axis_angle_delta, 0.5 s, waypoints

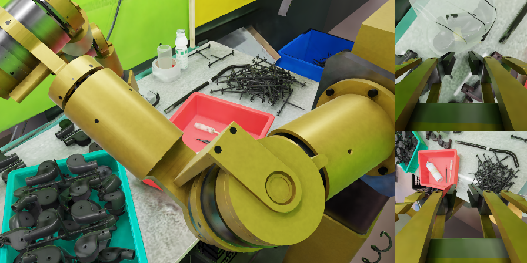R 314 -185 327, 4 39 -92, 36 -87 -35, 24. L 592 169 23, 26 -33 -91, -79 -62 0, 29. Camera -78 635 670, 48 -56 -67, -76 -65 1

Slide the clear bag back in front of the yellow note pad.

right position: 0.0 0.0 0.0; gripper: 2.5
left position: 0.8 -1.0 -0.1; rotation: -0.34 0.37 -0.86 0.4; gripper: 3.0
